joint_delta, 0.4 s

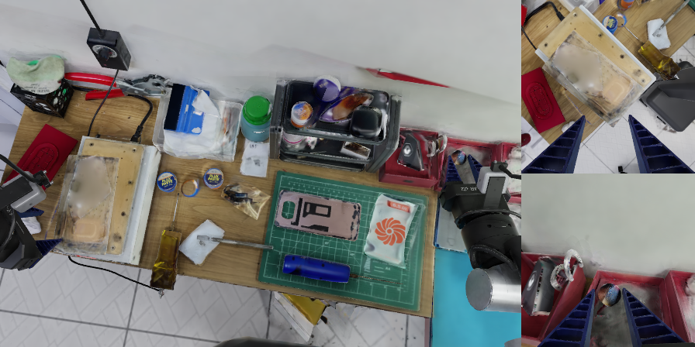R joints -6 -42 13 -86 -54 7 -104, 504 -345 44, 92 16 -35, 17 -98 1, 38. L joints -46 128 -74 -128 128 28 142, 256 370 172, 30 -30 -91, -71 -70 0, 57. Camera 168 9 961, 27 3 -96, 13 -99 0

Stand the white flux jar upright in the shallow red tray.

R545522433420541571512507 L500500500500500500500501
